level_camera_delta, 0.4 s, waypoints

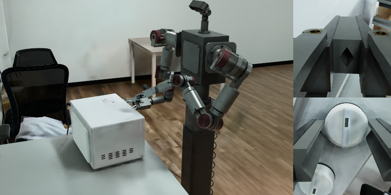R -167 804 2023, -90 1 -44, -39 -48 79, 38. L -71 680 1842, -66 50 56, 65 0 76, 0. Camera 977, 0 34 94, 100 0 0

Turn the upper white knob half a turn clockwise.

R500498499415500458462 L500500500
